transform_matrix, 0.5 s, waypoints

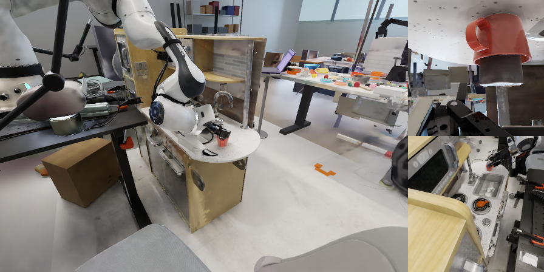R 627 -391 70, 84 18 -51, -19 98 2, 79. Camera 186 -949 447, 46 74 -49, 85 -53 0
matrix: -0.501 -0.193 0.844 0.627 -0.080 0.981 0.177 -0.391 -0.862 0.021 -0.507 0.070; gripper: 0.079

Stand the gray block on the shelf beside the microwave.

matrix: -0.488 -0.168 0.857 0.641 -0.078 0.986 0.149 -0.396 -0.870 0.006 -0.494 0.058
